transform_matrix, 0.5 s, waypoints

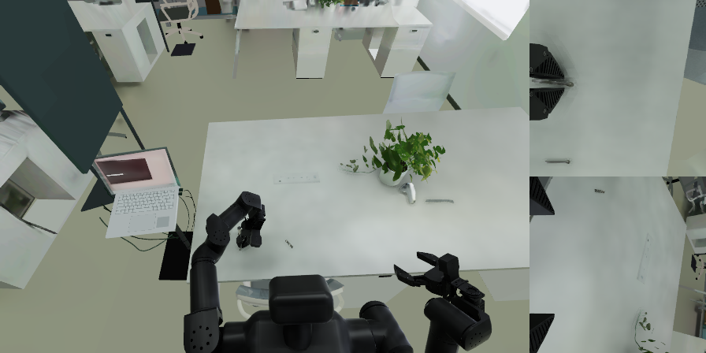R 272 -449 272, 75 31 -59, 39 -92 0, 108. L 478 194 23, -9 36 -93, 0 93 36, 11. Camera -95 66 1234, 64 0 -77, -4 -100 -3
right matrix: 0.539 0.391 0.746 0.272 0.232 -0.920 0.314 -0.449 0.810 0.004 -0.587 0.272; gripper: 0.108
left matrix: -0.996 0.005 -0.088 0.478 -0.027 0.933 0.358 0.194 0.084 0.359 -0.930 0.023; gripper: 0.011

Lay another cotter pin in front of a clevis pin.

left matrix: -0.996 0.002 -0.088 0.478 -0.030 0.932 0.361 0.196 0.083 0.362 -0.928 0.024; gripper: 0.012
